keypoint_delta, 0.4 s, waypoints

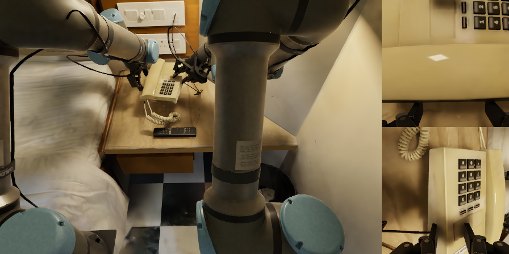R -60 639 807, -61 76 24, -77 -64 8, 40. L -211 672 819, 23 97 5, -17 9 -98, 87. Camera 762, -1 76 64, 100 2 0

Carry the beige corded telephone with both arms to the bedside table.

R502499500489492501511510498 L504503500499500495502500503
